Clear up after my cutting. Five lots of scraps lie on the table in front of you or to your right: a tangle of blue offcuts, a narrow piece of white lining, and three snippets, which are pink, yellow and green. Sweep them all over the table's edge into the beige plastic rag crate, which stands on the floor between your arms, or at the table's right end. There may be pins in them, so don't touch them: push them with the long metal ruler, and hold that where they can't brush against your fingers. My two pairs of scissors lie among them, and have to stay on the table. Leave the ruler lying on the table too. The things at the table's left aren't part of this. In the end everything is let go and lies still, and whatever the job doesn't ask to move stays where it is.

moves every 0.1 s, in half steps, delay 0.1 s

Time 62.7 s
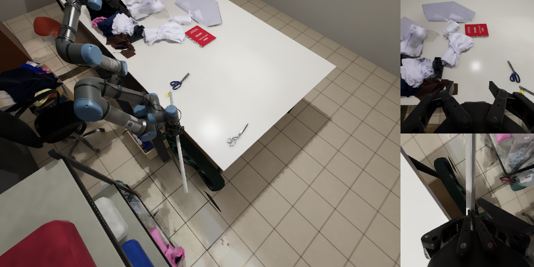C563 R459820408501600494402500478004 L361718615536588532567500426088

R489500544497480500497
R495500544499478499497
R500500547499476499497
R502500548499474499497
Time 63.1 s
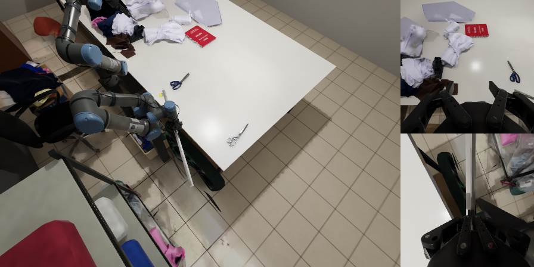C563 R457820415502600493406500466004 L361718615536588532567500426088

R503500549499474499497
R505500548499474499497
R503500547499476499497
R502500545497476500497
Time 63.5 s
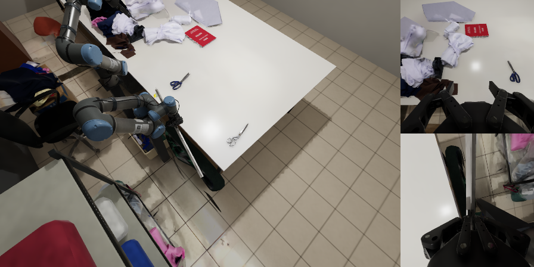C563 R457820424504600493413500451004 L361718615536588532567500426088

R499500545497476500497
R499500545499478499497
R499500545499478499497
R497500544499480499497
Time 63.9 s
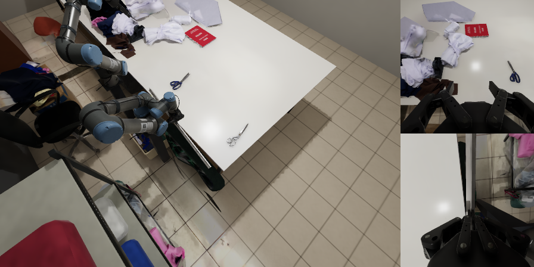C563 R457820433506600492421500439004 L361718615536588532567500426088

R496500540499480499497
R494498538500482497497
R497498524499488499497
R499500510
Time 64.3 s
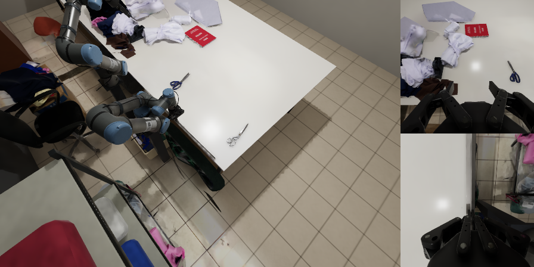C563 R456820440508599492429500430004 L361718615536588532567500426088

hold
hold
hold
hold
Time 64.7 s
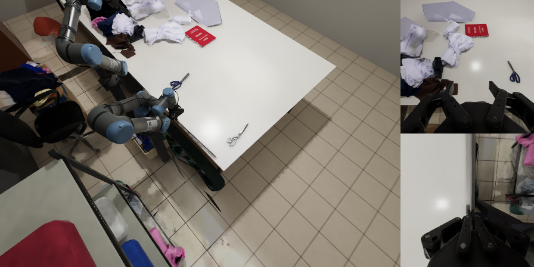C563 R456820440508599492430499429004 L361718615536588532567500426088

R505478507503502500497
R510456512
R543462542503504503497
R573484568501504501497
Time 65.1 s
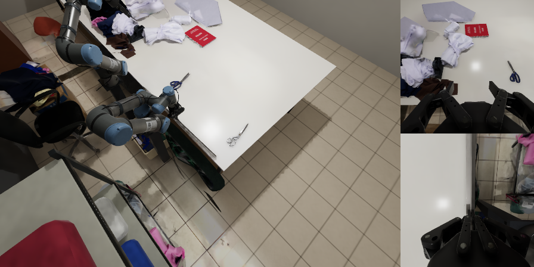C563 R458816442508599493429500430004 L361718615536588532567500426088

R578514569499506501497
R560522556
R531530526
R512530511
